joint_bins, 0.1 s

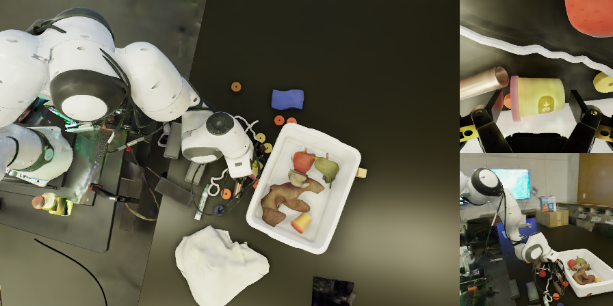R joints 36 57 -22 -114 9 184 43, 630 85 23, 37 -18 -91, 46 89 0, 83. Camera 568 -47 1139, -3 15 -99, 98 18 0

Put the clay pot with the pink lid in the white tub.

128 128 128 128 128 128 128 239
